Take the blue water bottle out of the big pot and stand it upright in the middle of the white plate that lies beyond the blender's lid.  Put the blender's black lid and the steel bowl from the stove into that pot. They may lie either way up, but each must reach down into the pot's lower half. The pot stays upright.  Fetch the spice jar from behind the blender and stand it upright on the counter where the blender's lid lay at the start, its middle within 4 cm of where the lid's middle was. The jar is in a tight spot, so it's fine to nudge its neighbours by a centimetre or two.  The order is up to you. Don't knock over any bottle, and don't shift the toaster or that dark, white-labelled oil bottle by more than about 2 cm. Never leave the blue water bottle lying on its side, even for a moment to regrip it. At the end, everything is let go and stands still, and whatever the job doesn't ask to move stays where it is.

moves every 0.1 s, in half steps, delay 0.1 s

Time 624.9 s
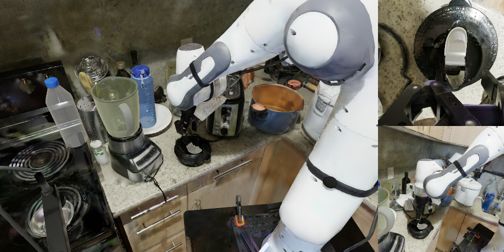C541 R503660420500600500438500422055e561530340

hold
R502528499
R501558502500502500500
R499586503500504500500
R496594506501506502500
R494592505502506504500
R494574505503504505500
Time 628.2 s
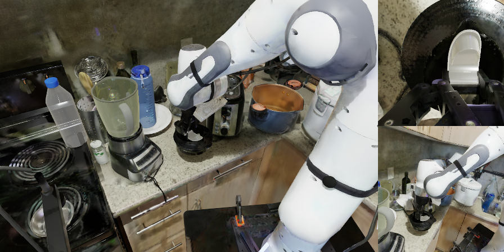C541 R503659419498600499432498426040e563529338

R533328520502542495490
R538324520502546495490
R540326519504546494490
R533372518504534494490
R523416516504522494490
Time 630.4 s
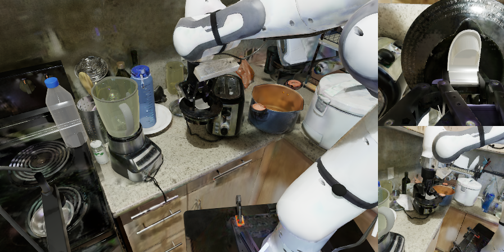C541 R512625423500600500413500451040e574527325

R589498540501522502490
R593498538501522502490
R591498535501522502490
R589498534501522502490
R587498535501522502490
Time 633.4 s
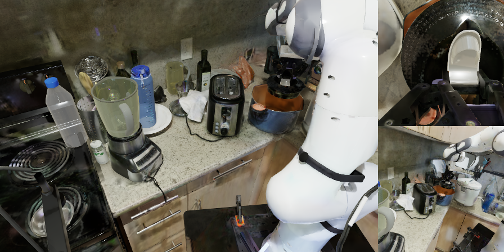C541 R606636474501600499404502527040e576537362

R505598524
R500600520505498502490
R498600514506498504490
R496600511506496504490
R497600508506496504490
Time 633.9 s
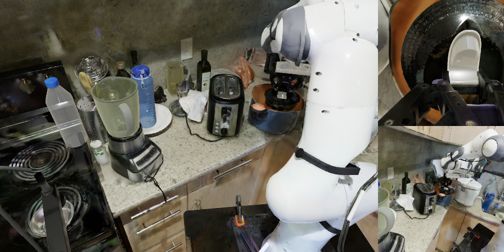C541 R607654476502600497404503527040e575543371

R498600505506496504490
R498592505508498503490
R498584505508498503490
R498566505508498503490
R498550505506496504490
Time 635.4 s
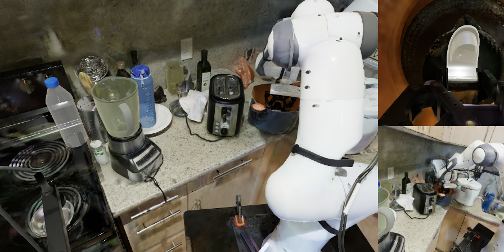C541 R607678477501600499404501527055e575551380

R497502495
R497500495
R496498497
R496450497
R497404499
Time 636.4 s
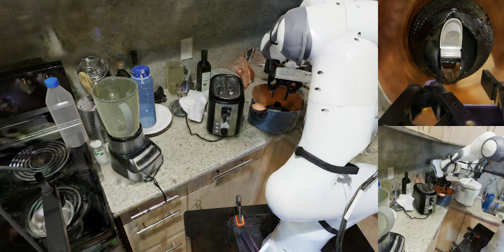C541 R605655478497600504403497524055e576543370

R469362444490506493500
R478406453492506493500
R489448463492506493500
R504486471492506493500
R511504477490506493500
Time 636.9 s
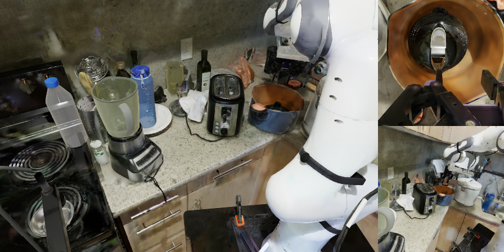C541 R600634473497600504403496523055e576535358

R514508482490506493500
R514504487492506493500
R510500493495506494500
R505500497496504495500
hold
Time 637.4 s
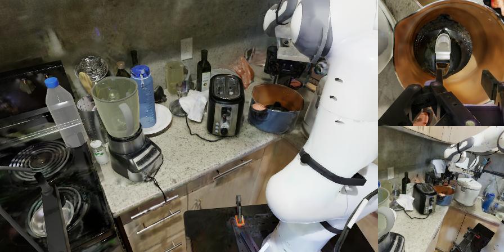C541 R601635471499600501403499526055e576535357

hold
R503498505
R503498505
R503498505
R501500506
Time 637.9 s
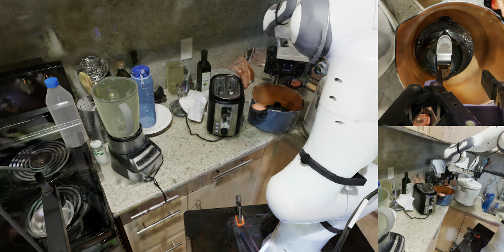C541 R601635470500600500404500526055e576535357

hold
hold
hold
hold
hold
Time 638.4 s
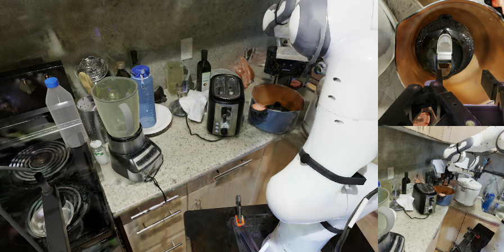C541 R601635471500600500404500526055e576535357

hold
R476496478501498502500
R455494459501496502500
R435490440501494502500
R420486423503494501500
R414484414504494500500
R415484412505494502500
R417486413507494501500
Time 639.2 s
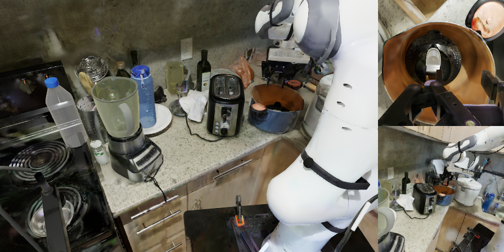C541 R590634463501600498403501523055e575532351

R420488414507494501500
R422490417510494502500
R421490420510494502500
R422492422510494502500
R422492422510494502500
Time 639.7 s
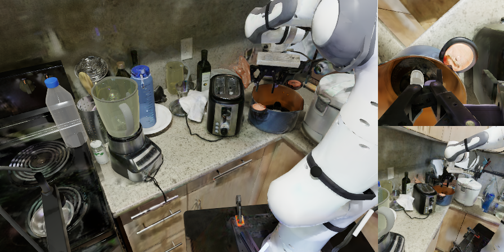C541 R576631450501600497402501519055e576528337

R423492424512494501500
R423492424512494501500
R424492423512496501500
R424492423512496501500
R425492425509494500500
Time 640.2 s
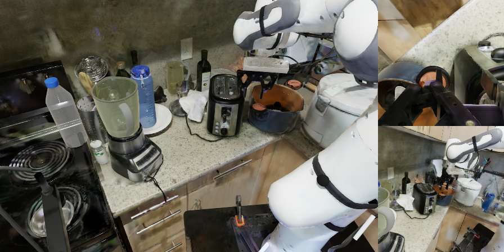C541 R562629438500600498401501516055e578527325

R425494425509494500500
R428494425509494500500
R429494423509494500500
R429492423507494501500
R428492421507496501500
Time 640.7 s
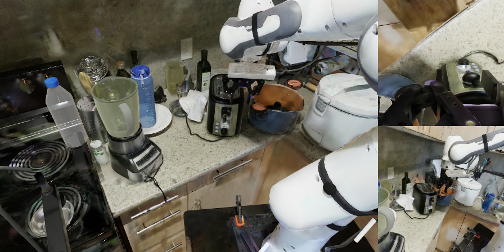C541 R547628426501600500401501512055e579527315

R429492418506496504500
R428494417506496504500
R427494415504496505500
R425494416502496504500
R425494416502496504500
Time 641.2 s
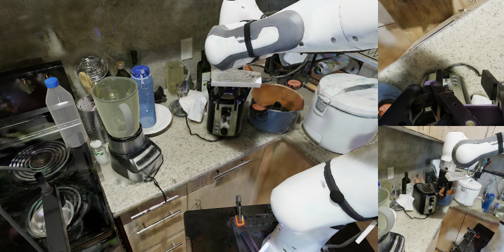C541 R534626414502600503400502508055e582528307

R426494417502496504500
R426494417503496505500
R429494418503496505500
R431494418
R431494418502498504500
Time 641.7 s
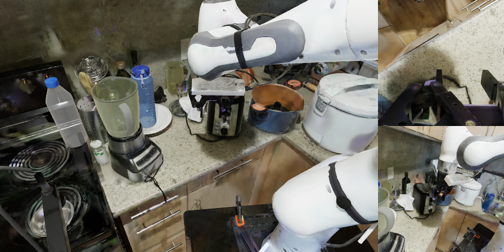C541 R519624402502600504400501504055e583529301

R432496419502496504500
R429496423
R427498424
R426498426502498504500
R422498432504498503500
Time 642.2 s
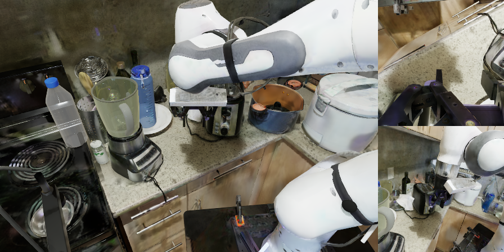C541 R505622389501600506400501501055e584530298

R418496437
R414498443505500502500
R408502450505502502500
R403508457507504501500
R398512461508506503500
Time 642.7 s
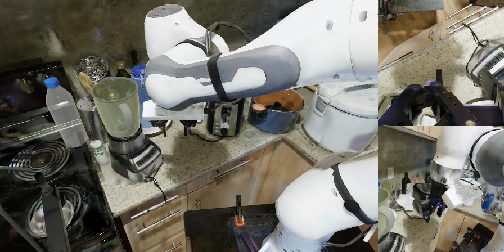C541 R491621378502599510400502500055e582530298

R392516473512508503500
R390520483514508502500
R392522491516508501500
R391524502518510501500
R390526509520512500500
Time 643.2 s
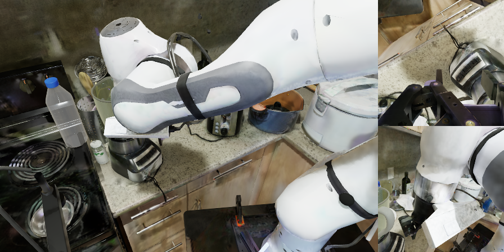C541 R474623371504598518400503505055e574529304

R387528513521512501500
R386532516519514502506
R386534520519516502506
R384536521519516502500
R387540524518516501500
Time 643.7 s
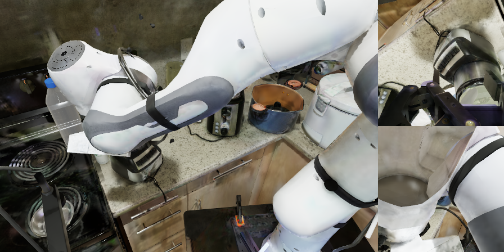C541 R456626373508594534401503514061e561528317

R391542526518516501500
R393544526517518499500
R395548527517516499500
R397552526518514496500
R402554530518514496500
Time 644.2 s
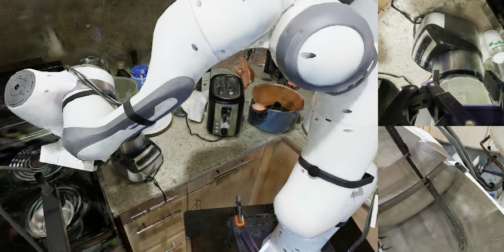C541 R440632380513586549403501524061e544535339

R406556535520512495500
R410558540521510493500
R414558542523508492500
R437544525515506493500
R443540524513504494500
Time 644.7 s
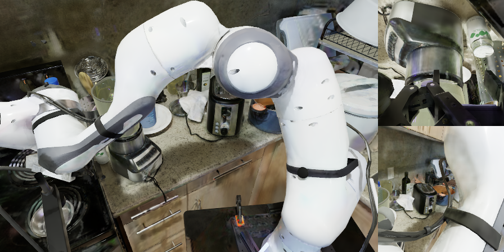C541 R425640389520577561405500531061e526548349

R452532525513504494500
R455528526515502493500
R458528519513502494500
R462528513511500495500
R467524511507500497500
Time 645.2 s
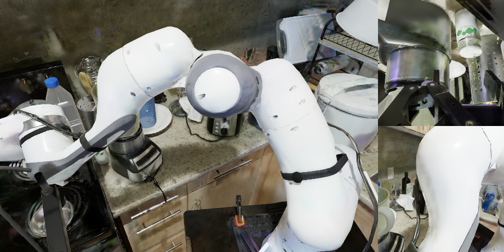C541 R418646395524569568406500534061e515559349

R474518506
R478514504503500496500
R479512503505500496500
R479512503505498496500
R478516501505498496500
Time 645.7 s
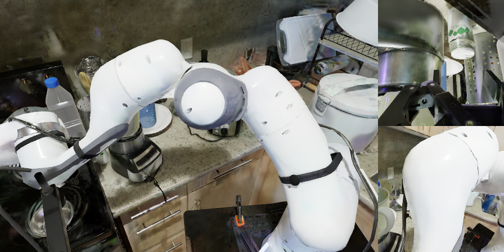C541 R415648399526566571406499535061e511565349

R482514499
R488512497
R490508493
R492504493
R494504492
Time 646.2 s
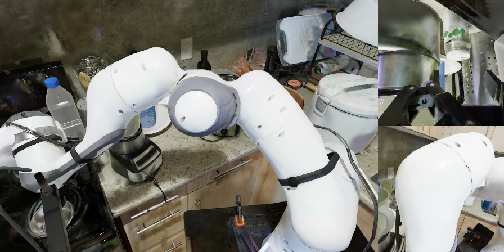C541 R413650400527564572407499536061e508568348

R493504490
R496504491
R497504495
hold
hold
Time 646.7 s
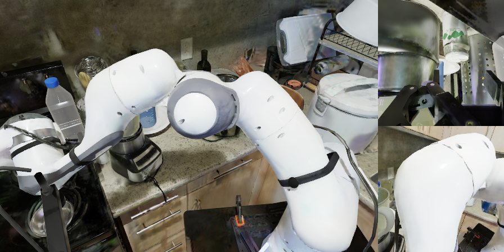C541 R413650399527564572406500535061e508569348

hold
hold
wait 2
R505526515
R511548533
R516570548
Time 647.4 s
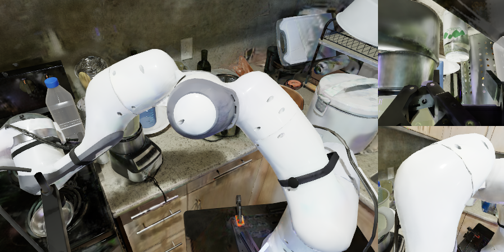C541 R413651400527564572406501535061e508569348

R515584557
R517588560
R513568547
R509550533501498506500
R506536522502498508500
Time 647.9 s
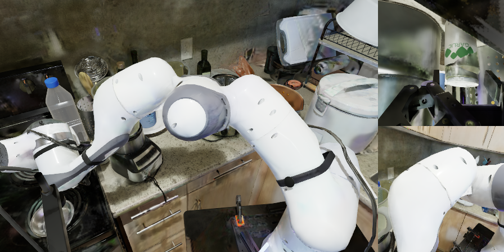C541 R416664410529564571406503535061e507574352

R502522510502498508500
R501516506503498507500
R502510504503498505500
R501508502503498505500
R501508502501498506500
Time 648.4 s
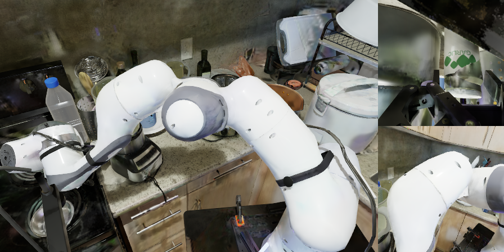C541 R417667412529564571406503535061e507576353

R501506502502498508500
R501506502502498508460
R503504501503498505460
R504500500502498504460
R504494498501500502460
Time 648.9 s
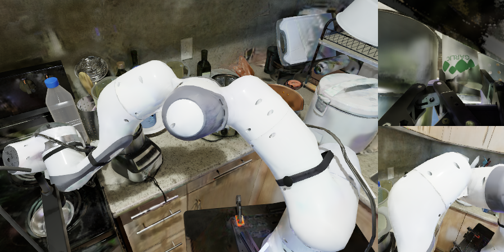C541 R417669412527564572406501534047e507576354

R504494498498500501460
R502494499500500500460
R501494497500500500460
R501494497
R499496498
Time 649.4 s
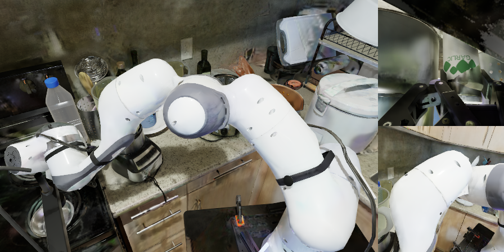C541 R417669412526564572406500534045e508575354

hold
hold
R499456503
R498410505
R490376483
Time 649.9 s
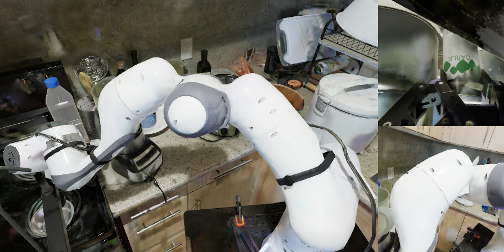C541 R417666412525564573406499534045e508573354

R486360460
R484378437497502493490
R480402428497502493490
R486446447497502493490
R495478469497504493490
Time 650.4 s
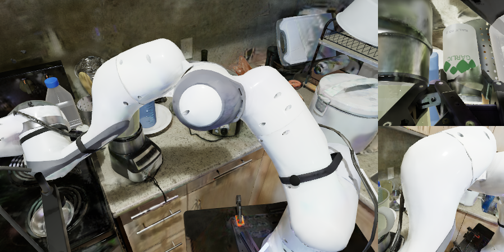C541 R412644405523564573406496533045e511565349

R502500490496504491490
R504506500496504491490
R503506501496504491490
R503506501497504493490
R498504501497504495490
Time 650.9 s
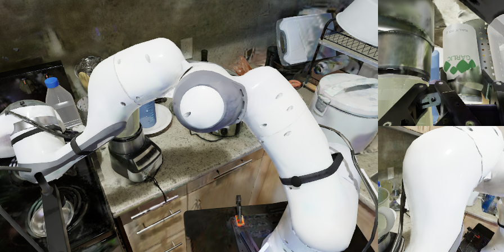C541 R412642403524564573406498533045e511564347

R496502500
R493500499
R495498498
hold
hold
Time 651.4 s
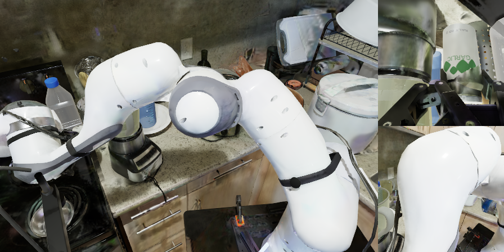C541 R412643402526564572406500534045e509567347

hold
hold
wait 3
R516498477500482500490
R529496453500464500490
R547498434500450500490
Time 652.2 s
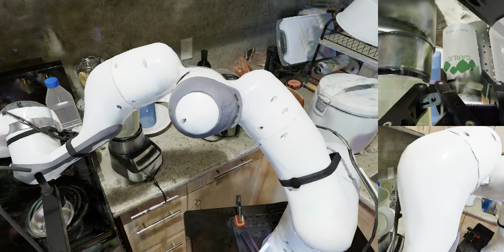C541 R412643401525564572405501532045e510565347

R566492428501440502490
R582492431504436503490
R597496433505434502490
R606504433505436502490
R609508431505436502490
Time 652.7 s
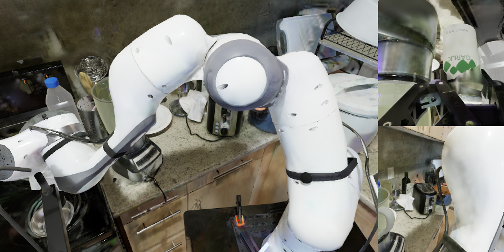C541 R417644389500566575400500500045e525548344

R608510430505436502490
R608512428504436503490
R608512428504438503490
R607512426502440504490
R608514430502444504490
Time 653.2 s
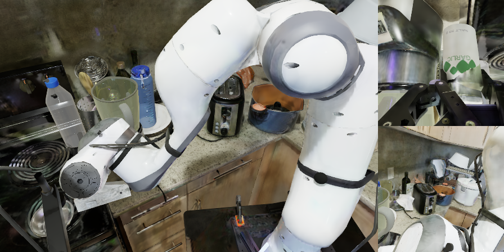C541 R431648378472565570408501462045e543534335

R610514433502448504490
R601512442501458502490
R604514454499468503490
R608514463499476503490
R614516469498480501490
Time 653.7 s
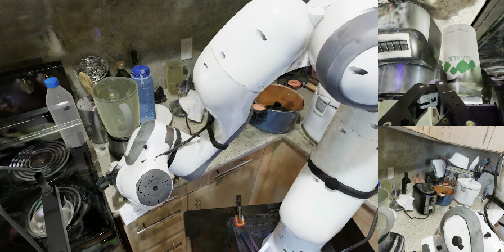C541 R446651369453564561422501438045e556529325

R617516490498496501490
R617514510496512502490
R614512522496524502490
R607510536496534502490
R602510548498542501490
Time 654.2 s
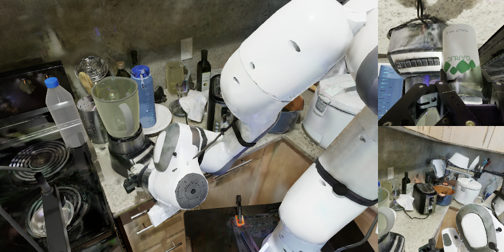C541 R463654370455564562420501440045e564527317

R594508560501542502490
R590508566502538499490
R588508570500536500490
R584508571499532498490
R582508572499530498490
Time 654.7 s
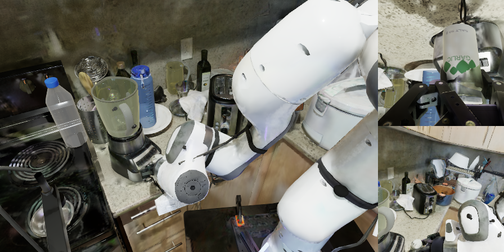C541 R478656383471564571407499463045e567527315

R579508571501526497490
R576508573501522497490
R573510572499520498490
R569512572499518498490
R565514573499514498490
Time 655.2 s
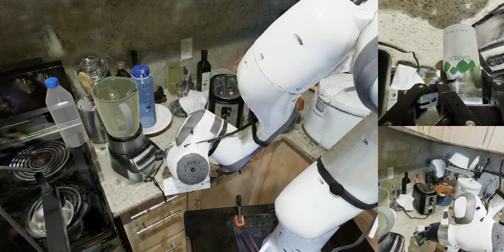C541 R491656398485564575402499481045e567527317

R561516573499512498490
R557516575499512498490
R535514552497506499490
R527528543498504501490
R521536535498502501490
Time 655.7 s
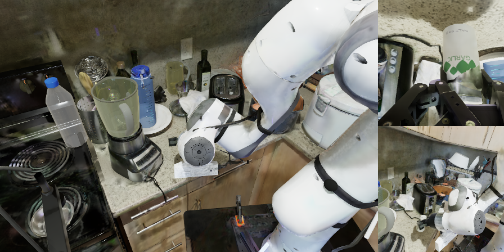C541 R502656412493564577400501491045e566527322

R521544535498504501490
R519544531
R513540527497504504490
R510534522
R504528514
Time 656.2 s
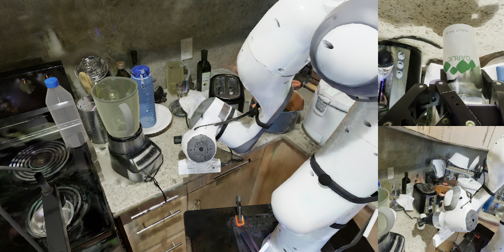C541 R506661418497564577400501495045e564527329

R501526506
R498526501
R497528499
R498530496
R498530496
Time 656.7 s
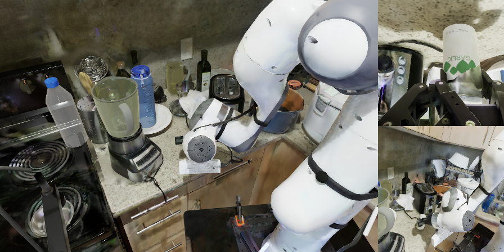C541 R507664420497564577400501496045e562528333

R496524495
R496518495
R496512495
R496510495
R495508494
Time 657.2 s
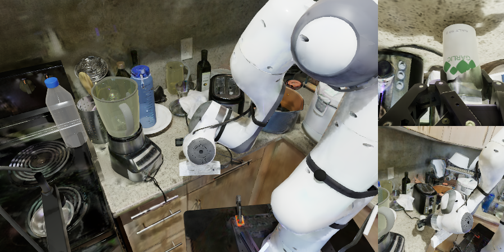C541 R507666420497564577400501496045e561529336

R497508493
R497508495
R499506494
R499504494
R499502494
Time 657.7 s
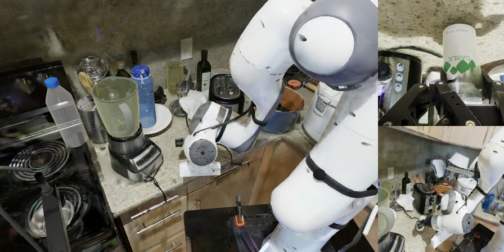C541 R507667420496564577400500495045e561529336

R500500496
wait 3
R501502497
R501504497
R501504497
R499504498
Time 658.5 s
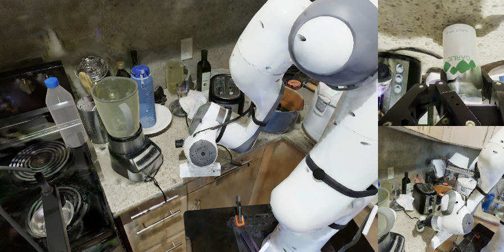C541 R507668420495564577400500494045e560529337

R500504500500500500527
R500504500500500500527
R500504500500500500527
R500504500499502498520
R500504500499502498510
